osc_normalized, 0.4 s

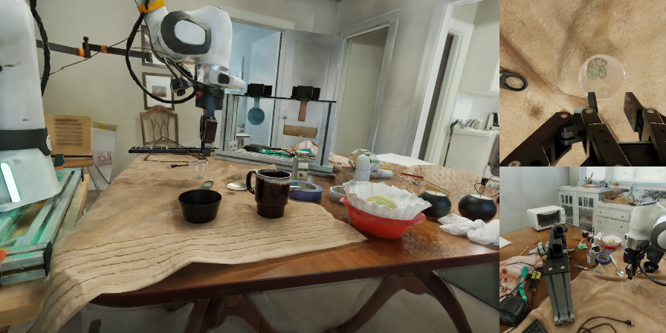R 401 -8 91, -5 -1 -100, 16 99 -2, 30. Camera 195 -650 210, 46 86 -22, 89 -46 8

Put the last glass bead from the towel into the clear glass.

[0.116, 0.017, -0.054, 0.018, 0.111, 0.287, 0.30]
